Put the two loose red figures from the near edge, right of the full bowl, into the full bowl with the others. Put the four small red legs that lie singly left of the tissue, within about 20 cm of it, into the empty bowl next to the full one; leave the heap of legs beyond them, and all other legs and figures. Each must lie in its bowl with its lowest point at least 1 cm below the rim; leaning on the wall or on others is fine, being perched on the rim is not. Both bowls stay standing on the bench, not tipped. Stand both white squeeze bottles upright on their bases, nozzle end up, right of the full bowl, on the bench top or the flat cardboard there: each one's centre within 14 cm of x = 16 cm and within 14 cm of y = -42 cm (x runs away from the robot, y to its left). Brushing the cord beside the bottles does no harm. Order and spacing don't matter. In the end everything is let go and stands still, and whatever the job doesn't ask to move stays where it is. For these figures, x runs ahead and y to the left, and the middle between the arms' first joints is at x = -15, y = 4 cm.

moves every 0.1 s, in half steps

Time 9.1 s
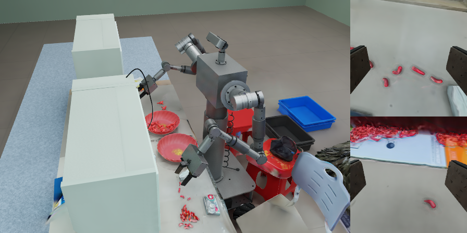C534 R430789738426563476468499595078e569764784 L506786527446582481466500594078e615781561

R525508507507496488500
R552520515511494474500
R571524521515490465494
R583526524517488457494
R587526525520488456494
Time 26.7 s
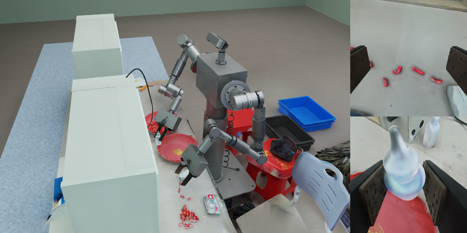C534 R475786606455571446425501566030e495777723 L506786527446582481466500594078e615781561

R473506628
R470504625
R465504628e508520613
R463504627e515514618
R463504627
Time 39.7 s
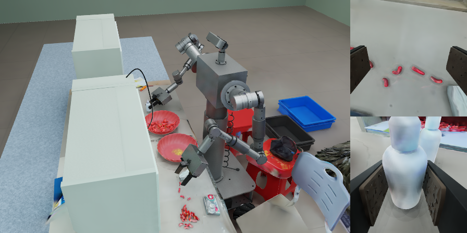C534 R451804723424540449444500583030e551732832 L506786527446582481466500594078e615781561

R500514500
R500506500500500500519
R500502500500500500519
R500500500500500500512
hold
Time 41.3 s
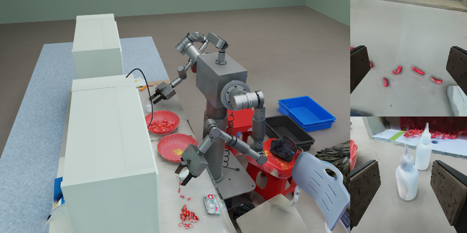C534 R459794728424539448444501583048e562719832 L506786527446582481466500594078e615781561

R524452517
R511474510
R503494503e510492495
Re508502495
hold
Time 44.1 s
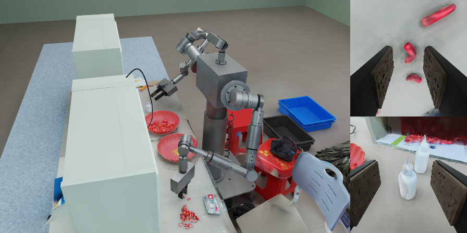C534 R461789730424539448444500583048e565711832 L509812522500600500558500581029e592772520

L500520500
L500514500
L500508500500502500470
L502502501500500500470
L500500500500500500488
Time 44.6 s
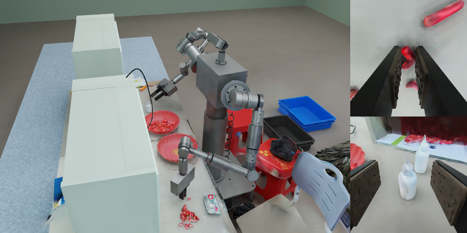C534 R461789730424539448444500583048e565711832 L509814522500600500559500581013e592773521

L500500500500500500488
L500500500500500500488
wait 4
L501476503500496500490
L502452507500490500490
L497434531499486502490
L495424549499484502490
L494438581502482501490
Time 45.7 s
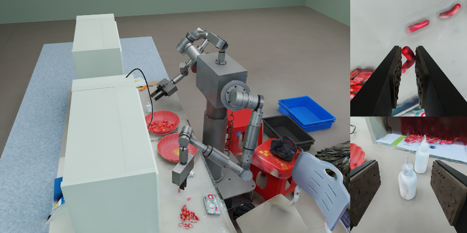C534 R461789730424539448444500583048e565711832 L510800529500600500548500588012e585774524

L494454604502480501490
L497474620502480501490
L498488625499480502490
L499496627500480500490
L496498628502480501490
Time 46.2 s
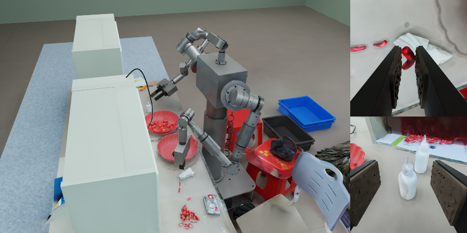C534 R461789730424539448444500583048e565711832 L510796557500600500531500595012e574780541

L496500628502478501490
L499500627500478500490
L501500628500480500490
L501500628500480500490e479500575
L499514625500478500490e490498564
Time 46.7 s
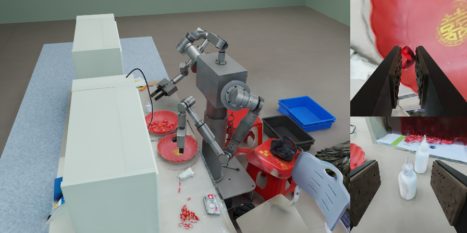C534 R461789730424539448444500583048e565711832 L509796590500600500509500600012e568783563

L497526620502480501490
L500542596502482501490
L502554571500484500490
L503552539500488500490e513502488
L501544520500492500490e505502470
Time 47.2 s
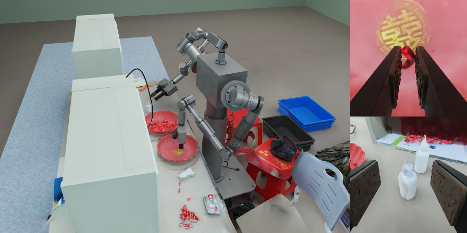C534 R461789730424539448444500583048e565711832 L509808613500600501492499600012e572783572

L501534504498494499490
L501526503
L502512501500498500514
L500504500500498500514e496500488
L500500500500500500507e493498489
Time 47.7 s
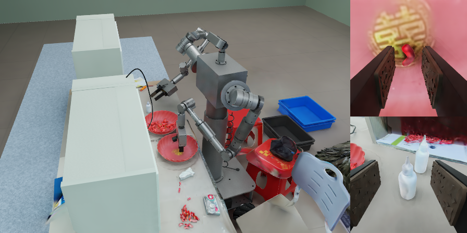C534 R461789730424539448444500583048e565711832 L509812613500600500489500599026e572783569

hold
hold
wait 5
L500474494500494500500
L500446489500488500500
L501436467502486501500
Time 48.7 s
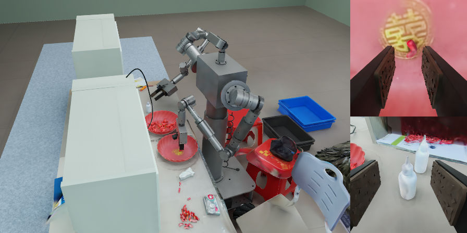C534 R461789730424539448444500583048e565711832 L510805611500600500485500599026e570783570

L504436442502484501500e474496478
L507452411500478500500e487498453
L507466388498478499500
L510484378500476500500
L512494377500476500500
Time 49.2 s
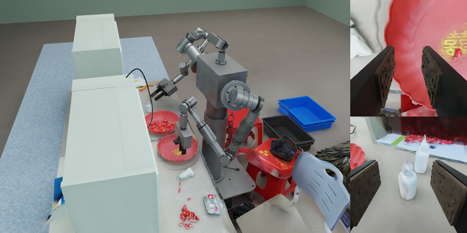C534 R461789730424539448444500583048e565711832 L511795585500600500465499594026e570783560

L513500375498476499500
L512500377500476500500
L512500377500476500500
L513500375500476500500
L513502375500476500500
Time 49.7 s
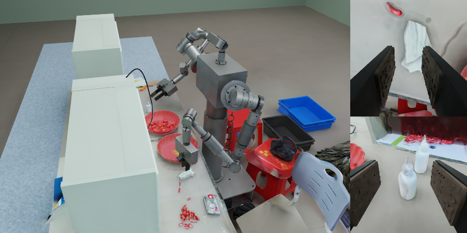C534 R461789730424539448444500583048e565711832 L515795553500600500446500584026e579782546

L513502375498476499500
L512506377498476499500
L511512376500476500500
L510526395500478500500
L509536416500482500500
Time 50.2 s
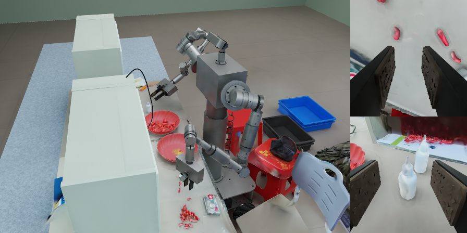C534 R461789730424539448444500583048e565711832 L517799523500600500430500571026e587780535

L507540451500486500500
L504540476500490500500
L503522491
L503506499
hold
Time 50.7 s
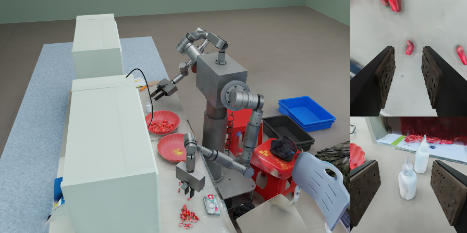C534 R461789730424539448444500583048e565711832 L518806518500600500426500567026e592780535

hold
L500516500
L497530501
L500532500
L500528500
L502522501
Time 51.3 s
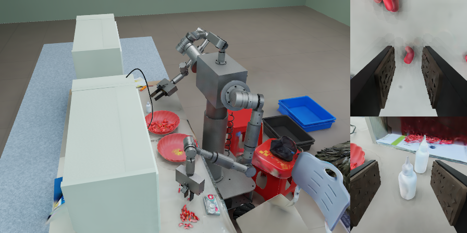C534 R461789730424539448444500583048e565711832 L518812518500600500426499567026e594780536

L502518501
L500512500
L500510500
L500506500500500500474
L500502500500500500474
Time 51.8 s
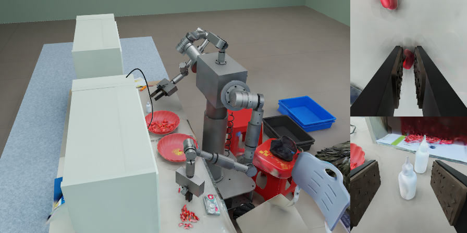C534 R461789730424539448444500583048e565711832 L518814518500600500426500567010e595780537

L500500500500500500490
L500500500500500500490
L500500500500500500490
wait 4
L499474504
L499450508500504500490
L491432531500508500490
L487424548500508500490
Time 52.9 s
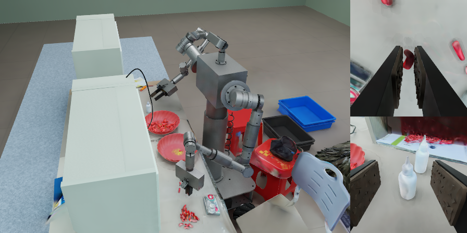C534 R461789730424539448444500583048e565711832 L517804522500600500428500569010e589780537

L478438579499510502490
L475454604499512502490
L472476618500512500490
L470488623500512500490
L472496626502512501490
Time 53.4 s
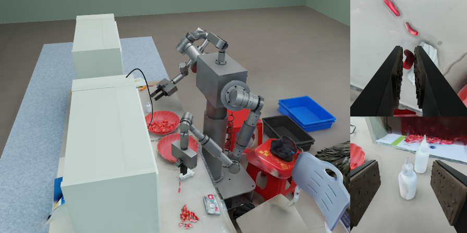C534 R461789730424539448444500583048e565711832 L511796547500600500434500575010e577782545

L472498624502512501490
L474498625500512500490
L474500627500512500490
L474500627500514500490
L472500624499512502490
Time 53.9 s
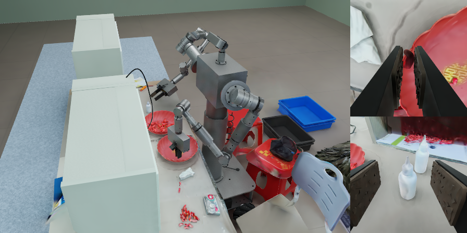C534 R461789730424539448444500583048e565711832 L504796583501600500443500582010e566782562

L473512622499512502490
L476524621500512500490
L480540597500510500490e484494514
L484552573502508501490e493498491
L491552537500506500490
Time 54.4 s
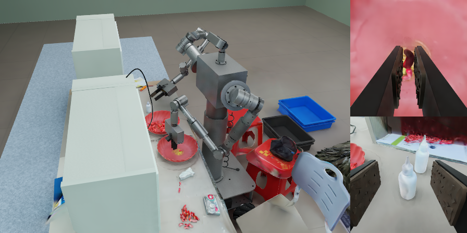C534 R461789730424539448444500583048e565711832 L498805608500600501451499587010e562781569

L498546518500506500490
L500534506
L499526502e500500477
L500514500500500500515e495498479
L501504496498500499515
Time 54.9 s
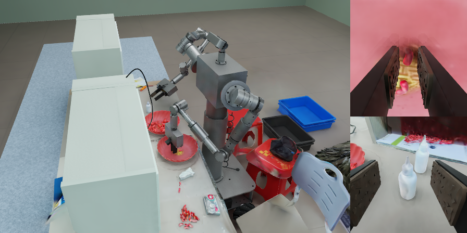C534 R461789730424539448444500583048e565711832 L498812609500600500453500588021e563781566

L501500498500500500507
hold
hold
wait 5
L500470494500492500500
L500442487500482500500
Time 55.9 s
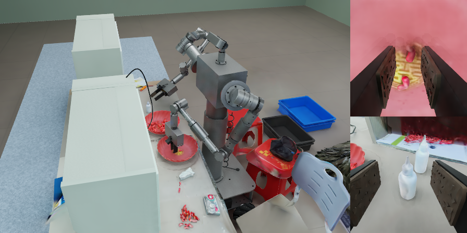C534 R461789730424539448444500583048e565711832 L499808608500600500449500586024e563781565

L502432458500474500500
L506434430500470500500
L509454399500464500500e497500461
L509472380500460500500e511502445
L511488368500460500500
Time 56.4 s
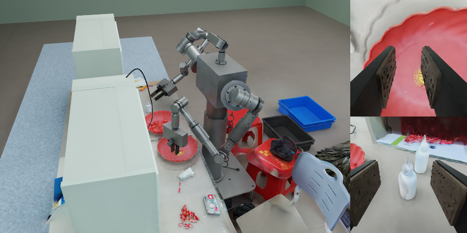C534 R461789730424539448444500583048e565711832 L500796585500600500425500566024e562781560

L511496368500460500500
L514500367498458499500
L513500369500458500500
L513506369500460500500
L513512369500460500500
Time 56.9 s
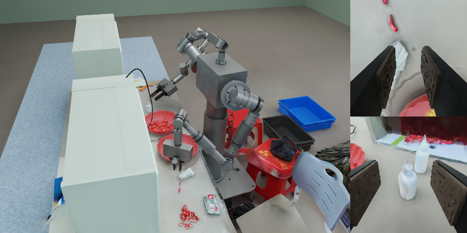C534 R461789730424539448444500583048e565711832 L504796550500600500406500534024e570782548

L512524385500462500500
L510536402500466500500
L508542441500476500500
L506542472500484500500
L504526489500492500500
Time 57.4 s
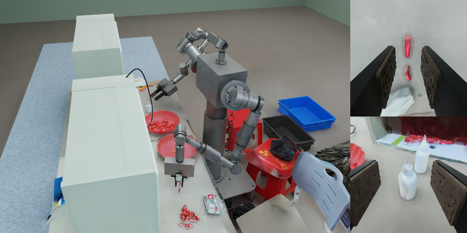C534 R461789730424539448444500583048e565711832 L506805533500600500401500512024e578782543

L503508497
hold
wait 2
L498516499
L498530499
L500532500
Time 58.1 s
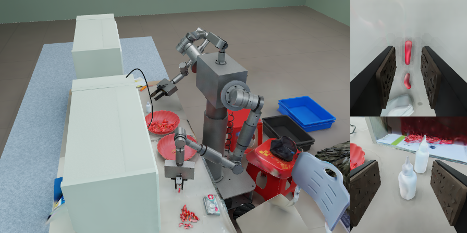C534 R461789730424539448444500583048e565711832 L505809532499600500401499510024e580782544

L502528501
L502522501
L500518500
L500512500
L500510500
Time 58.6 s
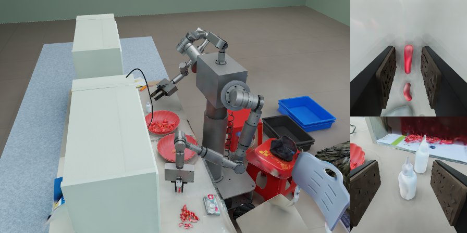C534 R461789730424539448444500583048e565711832 L505814532499600500401499510024e583783545

L500506500501500498475
L500502500501500498475
L500500500500500500493
L500500500500500500493
L500500500500500500493
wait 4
L501472504500508500493
L501446509500516500493
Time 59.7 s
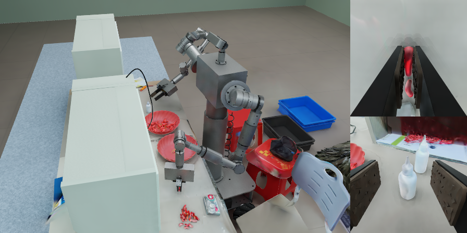C534 R461789730424539448444500583048e565711832 L506811533500600501401500514007e581783545

L501428532499526502493
L503422556499532502493
L506440589500536500493
L510458614500538500493
L513478628500540500493
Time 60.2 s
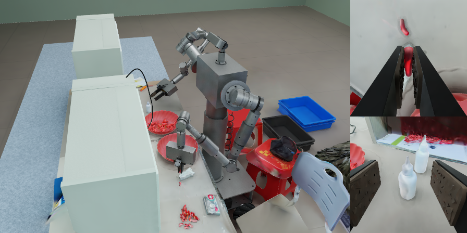C534 R461789730424539448444500583048e565711832 L508796554500600500410500544007e573782548

L515492631500540500493
L514498633500542500493
L514500633500542500493
L515510629500540500493
L514518626500538500493
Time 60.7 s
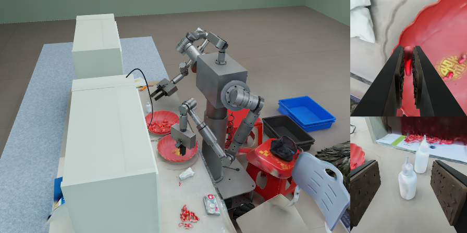C534 R461789730424539448444500583048e565711832 L512797588500600500432500574007e571783559

L512538598500534500493
L508556573502530501493
L508558541500522500493
L507552517500518500493
L504540506501512498493
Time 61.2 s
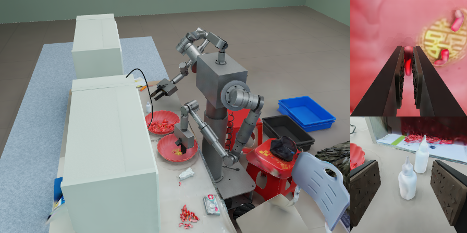C534 R461789730424539448444500583048e565711832 L513808602499600500450499587007e574783559

L502530501499508497493
L500514500500504500518
L500504500500500500518
L500500500500500500509
hold
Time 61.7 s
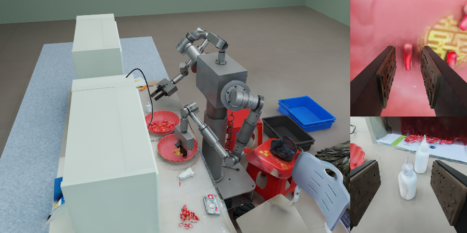C534 R461789730424539448444500583048e565711832 L513812602500600500453500588024e575783558

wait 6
L499470496500488500500
L500442489500478500500
L494430468500470500500
L492432446500466500500
L488452415499460502500
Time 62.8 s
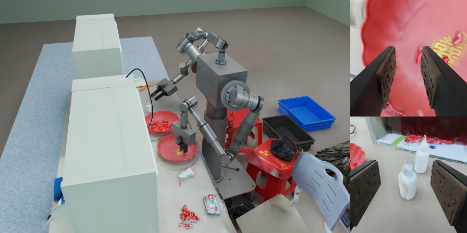C534 R461789730424539448444500583048e565711832 L512798593500600500433500574024e571783562

L484472390501454503500
L486488374500452500500
L487496372500452500500
L487506372500450500500
L487512372500450500500
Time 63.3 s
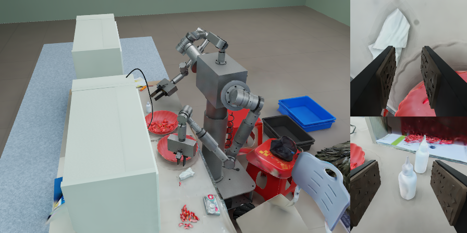C534 R461789730424539448444500583048e565711832 L509796564500600500409500542024e573783554

L489524390500456500500
L490534409500462500500
L496542446500472500500
L499542472500480500500
L500524487498490499500
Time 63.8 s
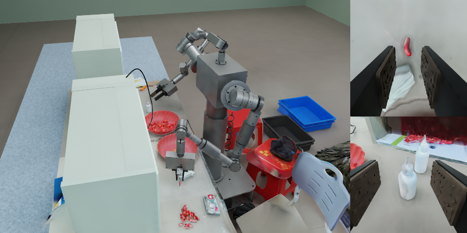C534 R461789730424539448444500583048e565711832 L507805544500600500401500512024e579783550

L501508498
hold
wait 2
L499518502
L501538503
L503538503
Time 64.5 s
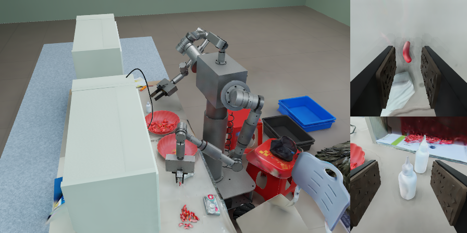C534 R461789730424539448444500583048e565711832 L506810544500600500401500510024e582784551

L504530501
L502522501
L502516501
L500508500501500498475
L501502498501500498475
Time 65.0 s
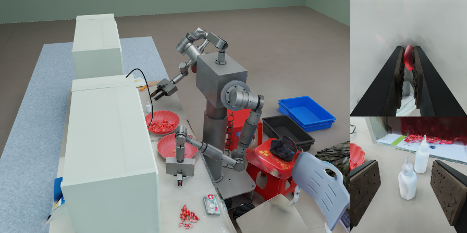C534 R461789730424539448444500583048e565711832 L507814544500600500401500510008e584784551

L500500500500500500493
L500500500500500500492
L500500500500500500492
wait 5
L501472504500510500492
L499446508500520500492
L494428534499530502492
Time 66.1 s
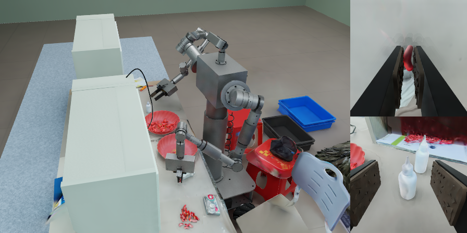C534 R461789730424539448444500583048e565711832 L507807546500600500402500520009e580783550

L492422559499538502492
L488440593502544501492
L487458619502546501492
L487478631500548500492
L488490634499550502492
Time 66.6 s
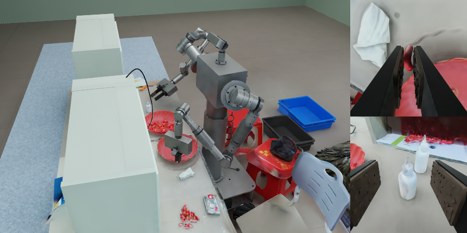C534 R461789730424539448444500583048e565711832 L504796574500600500418500558009e567782556

L488504628500548500492
L489512619500544500492
L493534589500538500492
L497556563500532500492
L499560532500526500492
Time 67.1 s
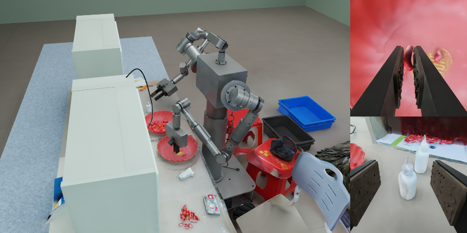C534 R461789730424539448444500583048e565711832 L502804598500600500444500583009e564782561

L500554511500520500492
L502542501500514500492
L501530498500510500492
L501514498500504500517
L501504498500500500517
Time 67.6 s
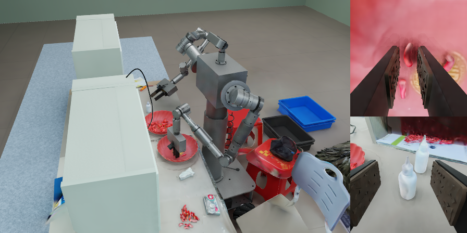C534 R461789730424539448444500583048e565711832 L502812598500600500453500588021e568782557

L500500500500500500508
hold
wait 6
L499470497500510500500
L498438493500522500500
L492410476500532500500
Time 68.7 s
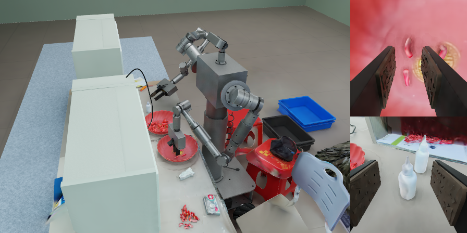C534 R461789730424539448444500583048e565711832 L502803597500600500464500593025e563781556

L485396459500536500500
L482418455499530502500
L483444458499522502500
L490474475500510500500
L496492492
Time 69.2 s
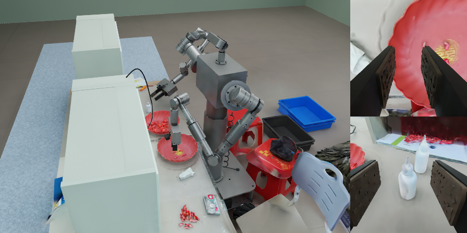C534 R461789730424539448444500583048e565711832 L499788588500600500482500598025e551776552

hold
hold
hold
hold
hold
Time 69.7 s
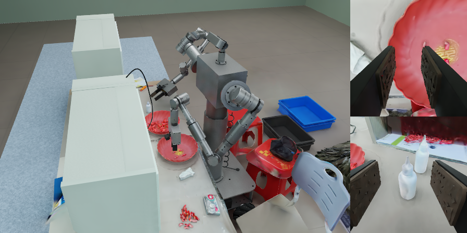C534 R461789730424539448444500583048e565711832 L499788588500600500482500598025e551776552

hold
hold
hold
hold
hold
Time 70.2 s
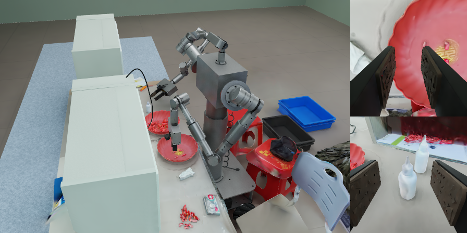C534 R461789730424539448444500583048e565711832 L499788588500600500482500598025e551776552

hold
hold
hold
hold
hold
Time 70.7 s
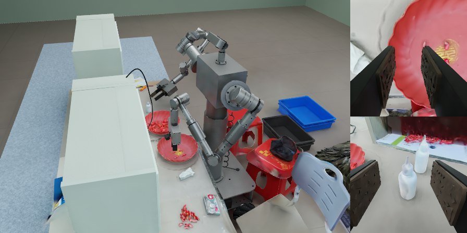C534 R461789730424539448444500583048e565711832 L499788588500600500482500598025e551776552

done
